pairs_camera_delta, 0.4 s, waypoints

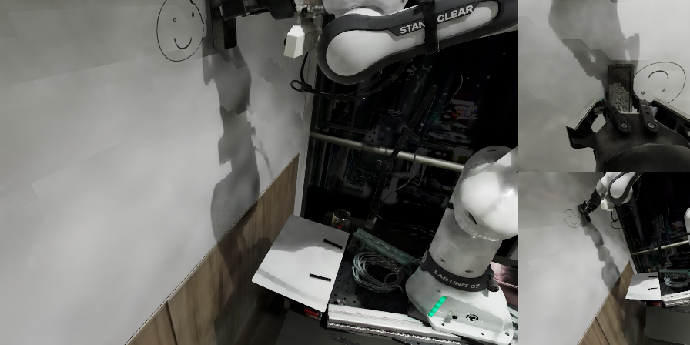R -70 -331 608, -86 -6 50, -47 47 -75, 51. Camera 717, 0 -84 -54

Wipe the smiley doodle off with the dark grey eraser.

position x=-21 y=-10 z=+7 rotation rx=+0.0 ry=-0.2 rz=+0.0 grip=-40
